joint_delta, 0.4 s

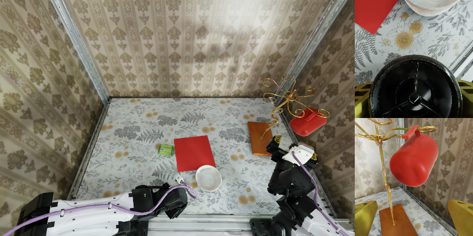R joints 29 32 12 30 64 -9, 244 -345 266, 82 -58 7, -58 -82 1, 92. L joints -74 59 30 -34 -14 -22, 103 93 76, 34 -35 -87, -74 -68 -1, 61. Camera -70 77 811, 63 2 -78, 1 -100 -1

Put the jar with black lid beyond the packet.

R467524514538464485501 L500500500500500500459
